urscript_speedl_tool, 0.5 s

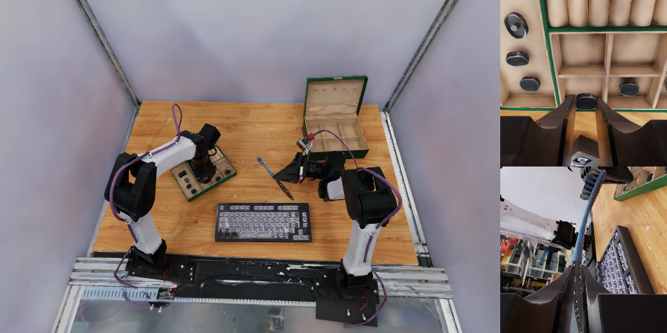R 71 816 448, -99 -2 15, 3 94 34, 9. L -191 908 488, -15 97 19, 84 2 54, 19. Camera 954, -2 86 51, 100 3 0

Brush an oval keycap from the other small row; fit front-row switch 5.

speedl(in_tool([0.014, 0.019, 0.018, -0.01, -0.01, 0.04]), a=5) # right
rq_move(255) # right
speedl(in_tool([-0.010, 0.084, -0.065, -0.34, 0.03, 0.52]), a=5) # left
rq_move(255) # left
